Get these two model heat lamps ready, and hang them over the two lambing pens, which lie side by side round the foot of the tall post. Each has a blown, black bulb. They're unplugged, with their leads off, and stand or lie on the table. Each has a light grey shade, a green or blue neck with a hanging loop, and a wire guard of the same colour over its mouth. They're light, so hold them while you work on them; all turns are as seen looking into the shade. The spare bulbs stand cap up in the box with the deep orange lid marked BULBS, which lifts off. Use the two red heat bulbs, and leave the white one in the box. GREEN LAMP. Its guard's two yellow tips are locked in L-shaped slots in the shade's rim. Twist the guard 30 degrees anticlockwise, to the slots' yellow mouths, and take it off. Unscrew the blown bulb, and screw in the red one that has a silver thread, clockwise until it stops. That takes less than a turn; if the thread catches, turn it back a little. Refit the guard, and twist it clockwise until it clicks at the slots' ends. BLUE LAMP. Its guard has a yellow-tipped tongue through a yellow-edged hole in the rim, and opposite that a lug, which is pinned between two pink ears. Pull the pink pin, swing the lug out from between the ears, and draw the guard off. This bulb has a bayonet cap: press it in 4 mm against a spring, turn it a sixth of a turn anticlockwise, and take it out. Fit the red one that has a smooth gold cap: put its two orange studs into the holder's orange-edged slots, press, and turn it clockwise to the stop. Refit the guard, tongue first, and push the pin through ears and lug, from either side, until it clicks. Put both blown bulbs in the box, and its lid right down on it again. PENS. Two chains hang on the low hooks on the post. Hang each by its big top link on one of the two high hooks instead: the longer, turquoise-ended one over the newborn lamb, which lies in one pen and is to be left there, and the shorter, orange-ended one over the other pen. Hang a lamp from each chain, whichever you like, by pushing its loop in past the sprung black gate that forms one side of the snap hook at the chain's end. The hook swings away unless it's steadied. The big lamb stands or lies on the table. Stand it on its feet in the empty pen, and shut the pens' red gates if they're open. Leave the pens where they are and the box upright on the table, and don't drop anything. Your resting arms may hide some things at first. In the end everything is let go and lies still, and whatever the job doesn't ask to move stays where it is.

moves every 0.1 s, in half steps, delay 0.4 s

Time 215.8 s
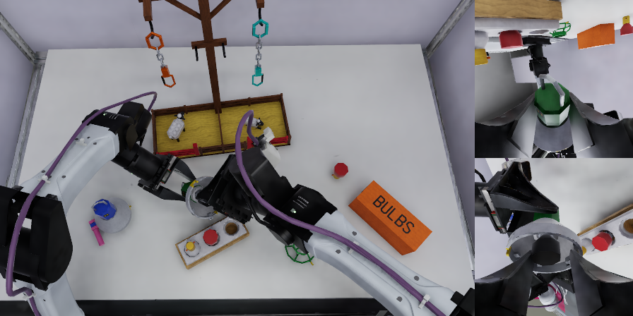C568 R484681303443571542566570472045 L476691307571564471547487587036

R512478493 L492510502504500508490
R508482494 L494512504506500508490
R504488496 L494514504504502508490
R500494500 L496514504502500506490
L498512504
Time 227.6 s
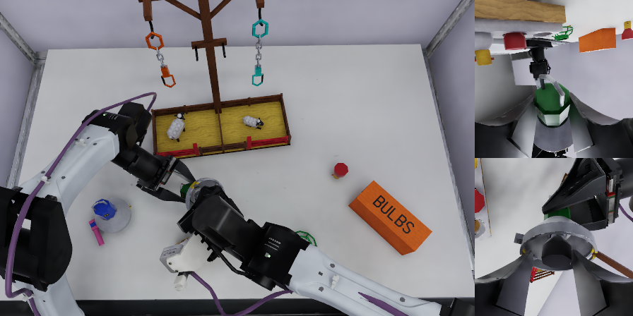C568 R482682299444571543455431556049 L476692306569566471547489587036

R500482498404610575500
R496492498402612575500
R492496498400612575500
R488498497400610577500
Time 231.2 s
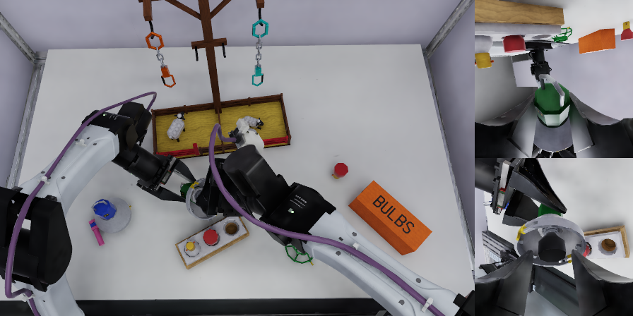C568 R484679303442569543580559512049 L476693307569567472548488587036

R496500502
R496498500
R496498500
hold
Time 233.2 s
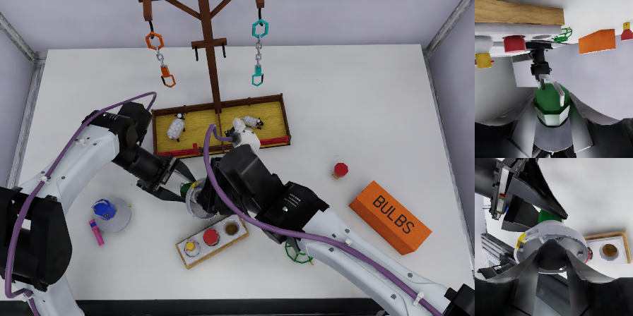C568 R482680304442569544580559513032 L475693307569567472548488587036

R502498496584398434490
R504500496586396435490
R504500496588396433490
R506500496588396433490 L502500504
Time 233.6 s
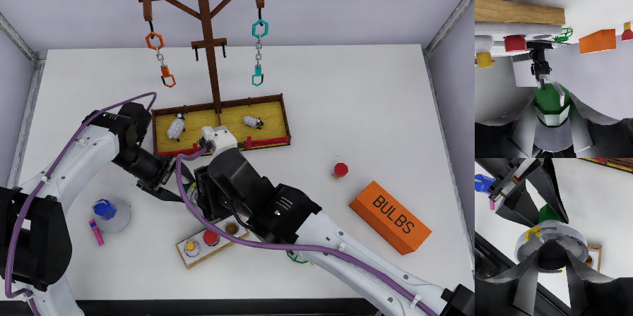C568 R481679304442569544579533552032 L475693307569567471548488587036

R508502496588396433490 L502498504
R512502497588396435490 L502498504
R514502497588396435490 L504498502
R514500497588398435490 L504496502
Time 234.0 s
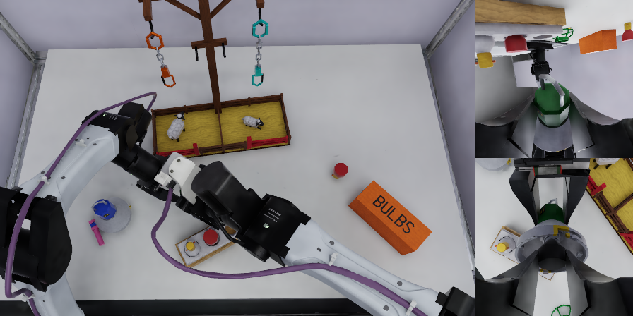C568 R480679302442569543547484587032 L475693306569567471548488587036

R514500497590398435490 L504496502
R516500501590398433490 L502496502
R518500503590398433490
R516498503567426450490
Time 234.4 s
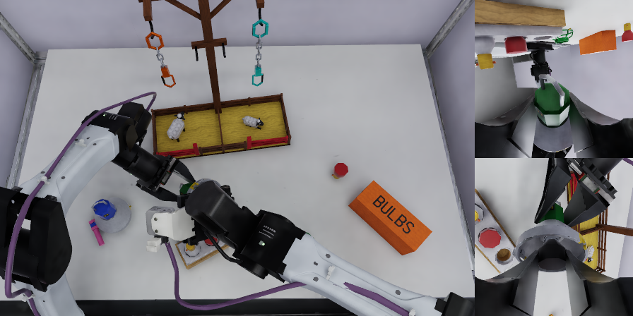C568 R479680300442570542492444582032 L475693307568567472548488587036

R514498503544454468490
R520488497523476483490
R529478490515488491490
R537470484510494495490
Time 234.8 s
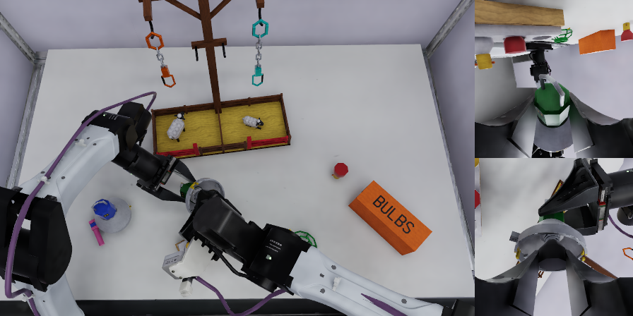C568 R480681299442570541442429540032 L475693307569567472548487587036

R543464478506496496490
R537476482 L496506502
R531494486 L496506502
R523510489498498492490 L496506502
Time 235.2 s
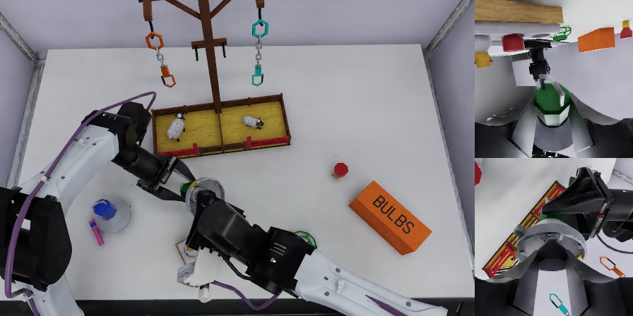C568 R481680298442570542431431522032 L476692307570566472547487587036

R521516491498498492490 L496506502
R521516491498498492490 L496506502
R518512493498500494490 L498506502
R514508495 L498504502
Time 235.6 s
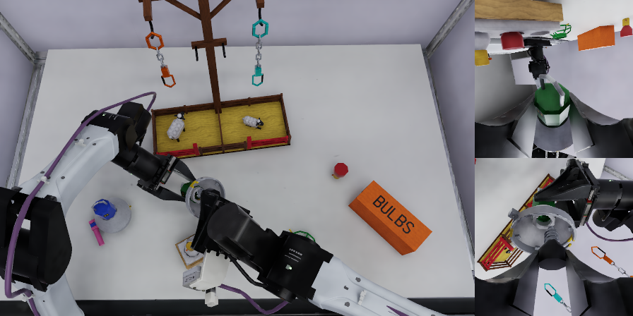C568 R484674297440568543433428519032 L476692307571565472547487587036

R508502498
R504500500
hold
hold
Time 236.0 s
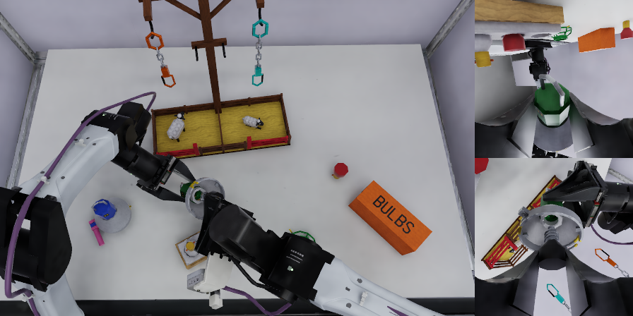C568 R485676296442570542431431519032 L475692307569566472547488587036

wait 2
R515482491
R531466480
R544450468 L488476537510492495490
R550442463498500500490 L474452575523482491490
R534490472475516487490 L460428604533474486490
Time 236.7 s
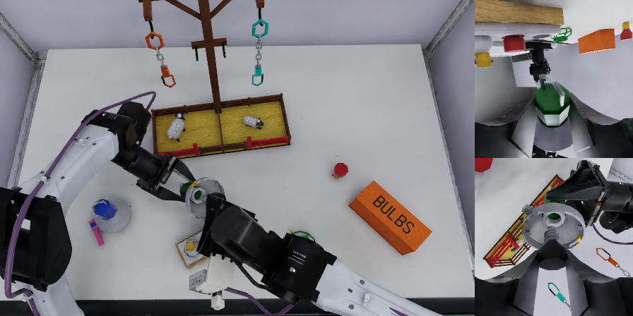C568 R486676296443570542430431520032 L475692307569567472547488587036

R513536483449530475490 L450416613535468484490
R496572496434548466490 L446406607537470482490
R496602500426558458490 L451392599539472482490
R506612492426566454490 L449382591541474480490
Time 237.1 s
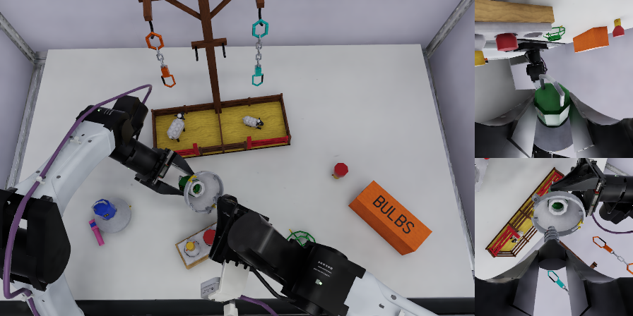C568 R493669292442569543431430519032 L474689312571567478544482588036

R513604489428572452490 L445378587543474480490
R515596485435576450490 L438374579543476480490
R517594483439578447490 L434372575545476482490
R525596479452564455490 L457402552535484486490
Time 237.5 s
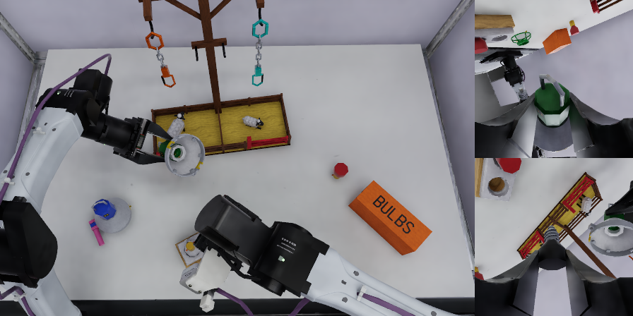C568 R491677293461587532428450548032 L464678328575566501529466589036

R531598476466548466490 L481434527525492489490
R536566472477530479490 L501460510515500491490
R527534477485520487490 L506472506511502491490
R517520485488514491490 L506474506510502493490
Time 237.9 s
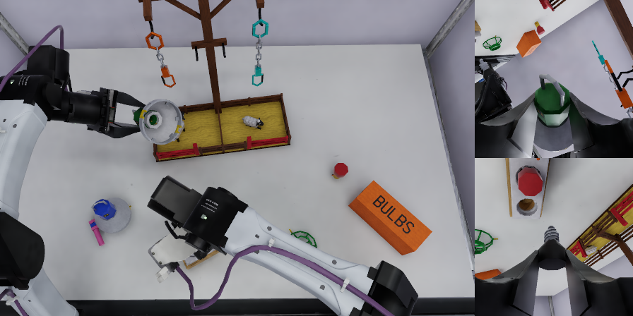C568 R487691295489598515441482578032 L454663340577560522515449585036

R515518487488510491490 L506476506510502493490
R515518487488508491490 L506478506510502495490
R515518487488506491490 L504482506510502495490
R513516491490506493490 L502486504508502496490
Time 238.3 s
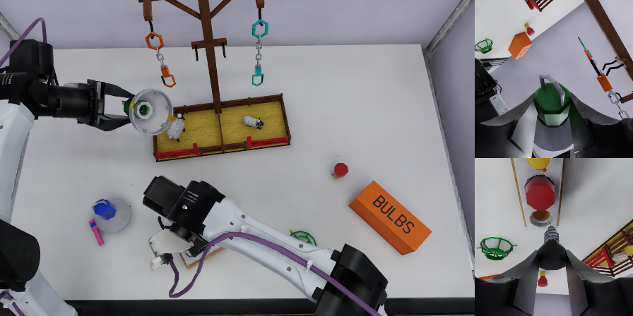C568 R489699293499600508451492587032 L452660342577558527511446583036

R508510494494504496490 L500490500
R504504496 L500494498
hold
hold
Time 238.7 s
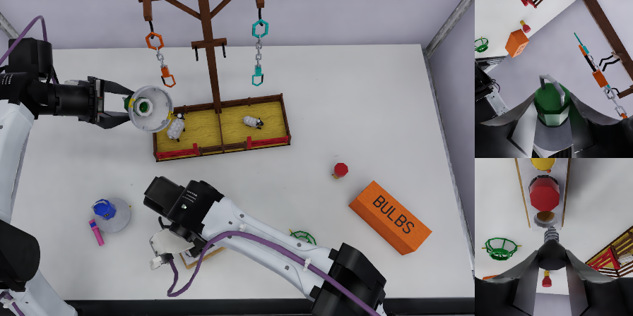C568 R490700292501600505453496588032 L452658343579555528510443582036

L498504500
L498504500
L500504500
R496510498 L500504500
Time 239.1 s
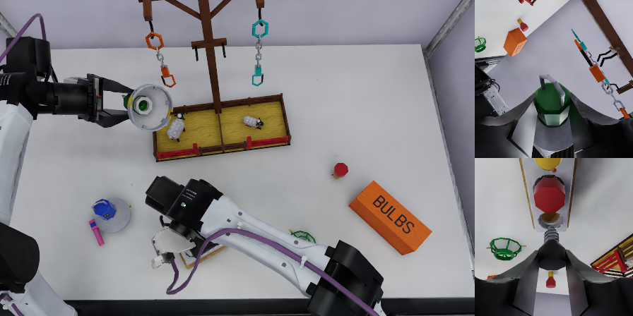C568 R491701292503600503454498589032 L452656343579553529510441580036

R492520494502498496490 L500504500
R492522494 L498504500
R492526498 L500504500
R492528498 L500504500
R492528500 L500504500
R490528501 L498504500
R488528501 L500504500
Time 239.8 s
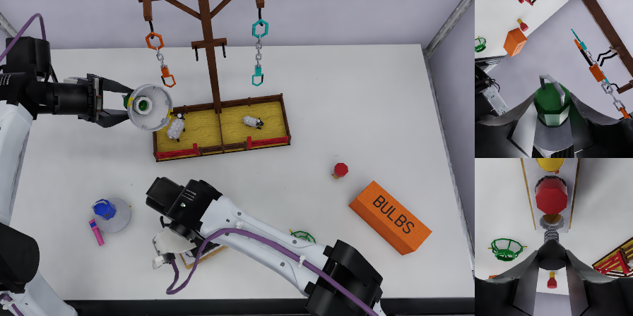C568 R492702291504600503455499589032 L452656342579553529510441580036

R490530501 L500504500
R490526501
R490518501 L500504500
R488512501 L500504500
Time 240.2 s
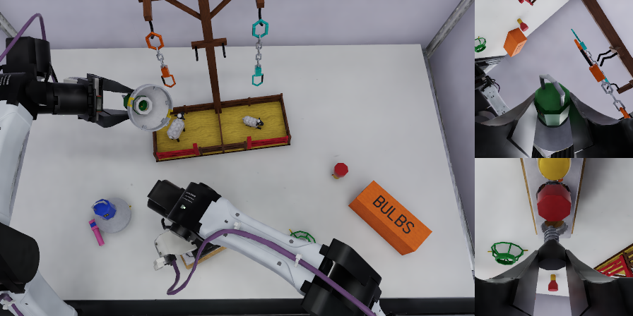C568 R492706291504600502455500589032 L452656342579553529510441580036

R490510501
R492510500
R492510500 L498504502
R494508500
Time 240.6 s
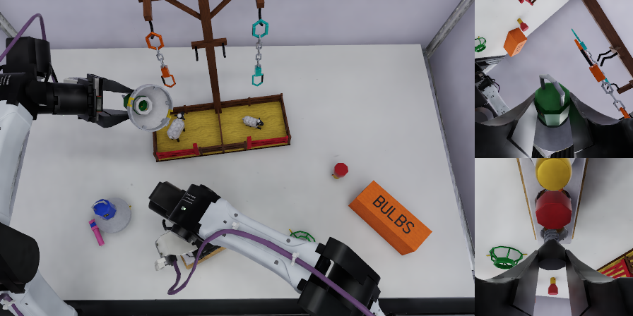C568 R492708291504600502455500589032 L452656342579553529510441580036

R496506500
hold
hold
hold
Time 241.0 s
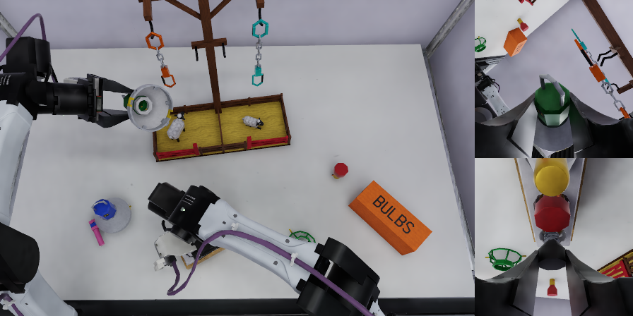C568 R491709291504600503455499589032 L452656342579553529510441580036

hold
hold
hold
R502504502
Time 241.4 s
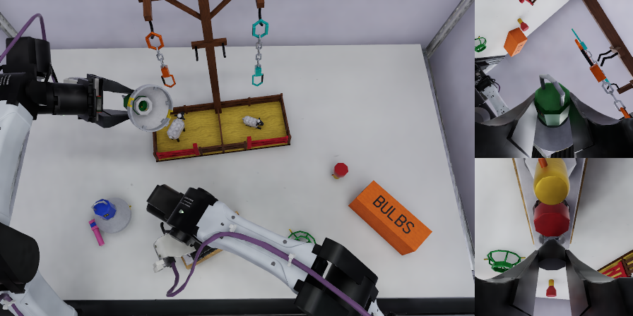C568 R490709291504600504454499589032 L452656342579553529510441580036

R504508504498502502490
R504512506
R504514508
R500516506
R500520504
R500520504
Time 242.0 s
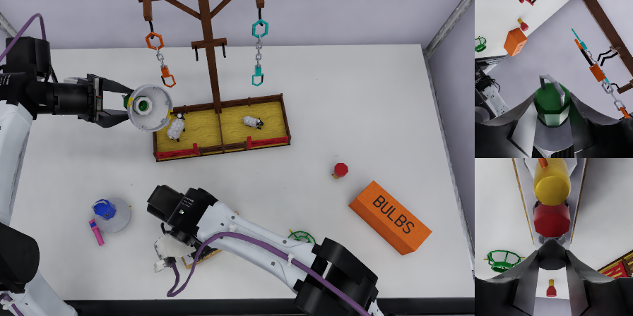C568 R491710291504600504454499589032 L452656342579553529510441580036

R500514504
R498508506
R498502506
R498502504
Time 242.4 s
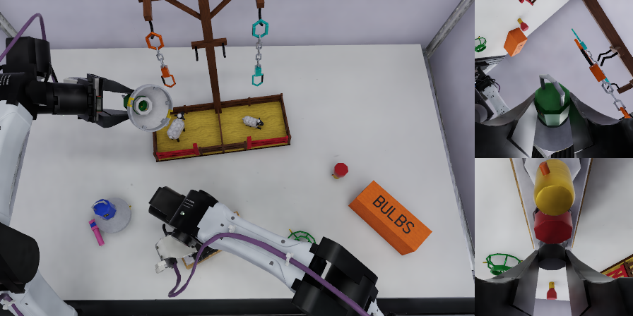C568 R491712291504600504454499589032 L452656342579553529510441580036

R500502504
R500502504
R500502504
R500500504
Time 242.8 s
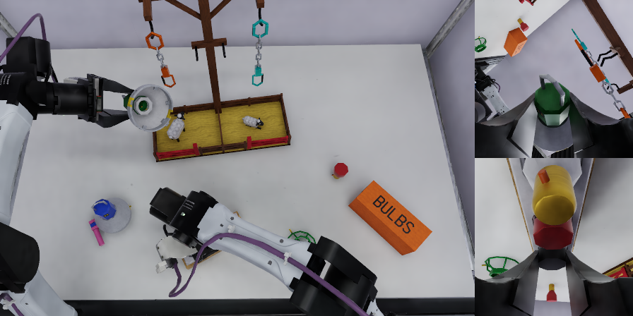C568 R491713291504600504454498589032 L452657342579553529510441580036

R502500504
R502500504498500500514
R502500504498500500514
R500500504498500500513
hold
R494496498
R494494498
R494492498
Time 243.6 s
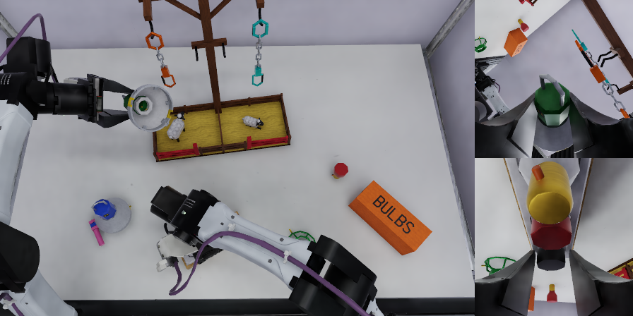C568 R491714291504600503455499589044 L452657343579554529510441580036

R496454498
R498418498
R504408494500524502500
R515418487500548500500
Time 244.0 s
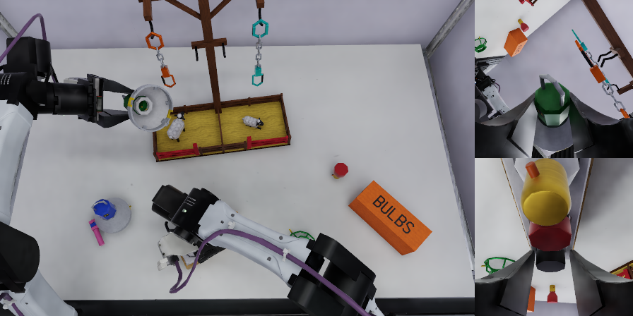C568 R491714292504600503455499589045 L452657343579554529510441580036

R527450475498578500500
R530474470496596500500
R524488469498610500500
R515492473500616502500
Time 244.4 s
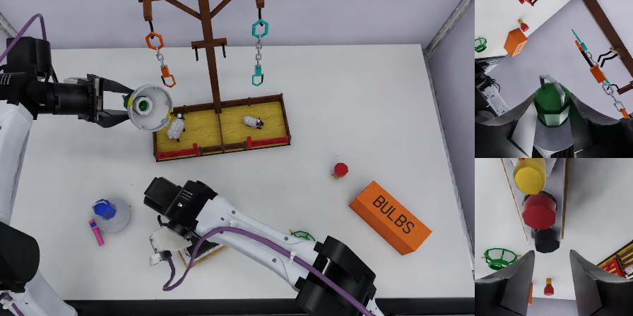C568 R488705293501600504457497590045 L452657343579554529510441580036

R505492476500620504500
R499496478500620504500
R493498482500622504500
R489502483500622502500
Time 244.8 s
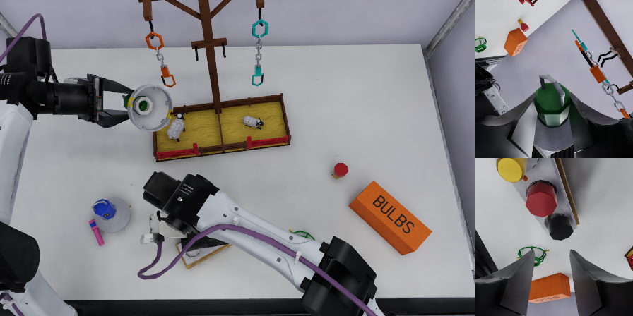C568 R491702290503600502495498600045 L452657343579554529510441580036

R483504485500622502500
R481506487500622500500
R478504493500622500500
R474504499500622500500
